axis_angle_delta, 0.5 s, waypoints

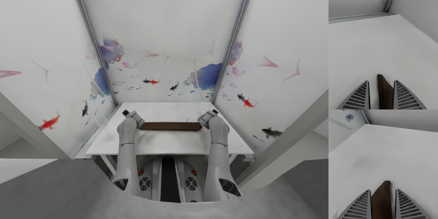R 361 -315 44, 68 -32 -66, -66 -67 -35, 46. L 366 300 40, 67 35 -66, 68 -66 34, 46. Base. Camera -237 23 576, 83 0 -55, 0 -100 -1

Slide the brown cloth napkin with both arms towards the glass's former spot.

right position: 0.6 -0.2 -1.2; rotation: 0.53 0.11 -0.84 1.3; gripper: 3.1
left position: 0.8 -0.6 -1.1; rotation: -0.95 0.08 0.29 1.8; gripper: 3.1
